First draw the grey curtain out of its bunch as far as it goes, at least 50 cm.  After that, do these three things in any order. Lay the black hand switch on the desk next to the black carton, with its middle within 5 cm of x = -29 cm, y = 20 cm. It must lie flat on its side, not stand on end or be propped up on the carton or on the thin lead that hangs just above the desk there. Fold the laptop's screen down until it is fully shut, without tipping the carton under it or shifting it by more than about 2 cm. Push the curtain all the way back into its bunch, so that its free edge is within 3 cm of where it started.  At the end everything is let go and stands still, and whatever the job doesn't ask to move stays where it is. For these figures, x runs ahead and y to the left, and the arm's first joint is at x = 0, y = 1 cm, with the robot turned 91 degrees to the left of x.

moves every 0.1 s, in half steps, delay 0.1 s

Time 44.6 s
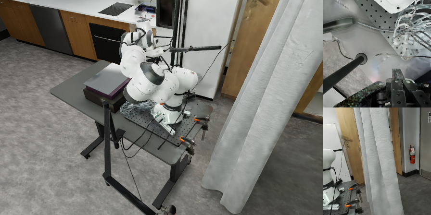C545 R488704551517599500404516476000e481641432

R574482458497538506500
R577484458497546509506
R574486461496550513500
R572486464496552513500
R567486465495554514500
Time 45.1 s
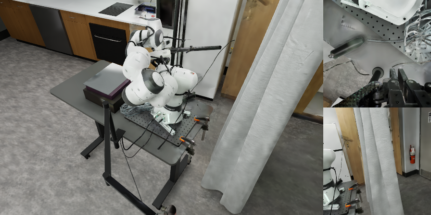C545 R502702545513599496401513501008e479646430

R565488465495554514508
R565488465495554514508e455500535
R565494468495556514512e457490542
R563498469496556516506
R562504474496554516516
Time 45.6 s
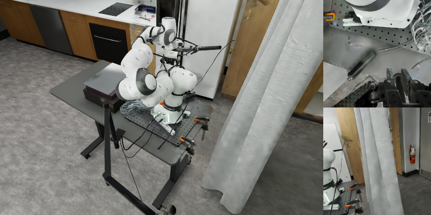C545 R516700541505599491407508535020e470647437

R562508477493554516511
R562512482493554516520
R565516488493556516511
R566520492495556517522
R568524496495554517513
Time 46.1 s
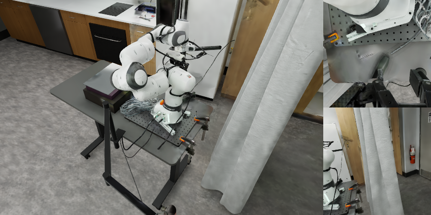C545 R529702537496599490424504565044e461643449

R564532501495550520522
R561538503496546521513e510388627
R555548509497540523510e530380627
R550556515499536524500
R540566522502530527500
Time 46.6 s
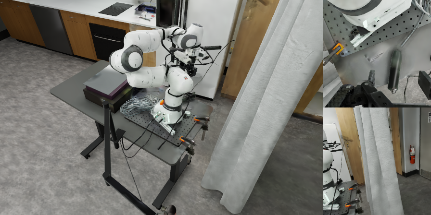C545 R544709536486599491448501585067e460627470

R533574529503524531500
R530582532505520532500
R529586534505518532500
R529586536507518532500e664376621
R530584538507518532500e683390616
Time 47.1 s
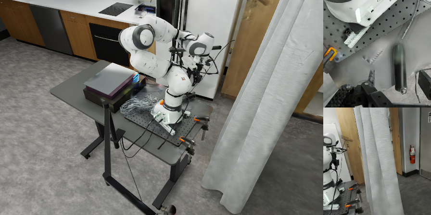C545 R552723538474596494461495592067e474609487

R520558537507512527500
R519554538507512527500
R517550539509510523500
R519548538507510521500
R513536532507508518500
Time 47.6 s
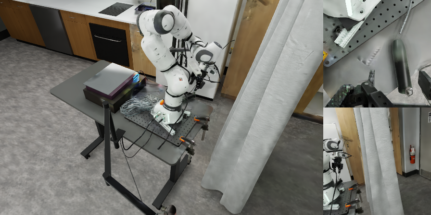C545 R556733540464593497468490594067e494597499

R510532530509508517500
R510530527509508514500
R512528522507506513500
R510526521506506511500
R510524521506506511500
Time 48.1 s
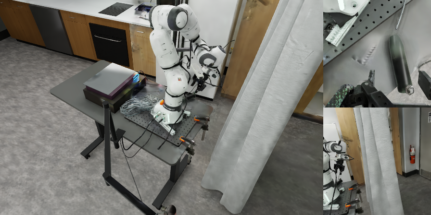C545 R558738542459591501473487595067e508594503

R510522518506504511500
R509522517504504510500
R509522514504504510500
R506516511504502507500
R504512510503502506500
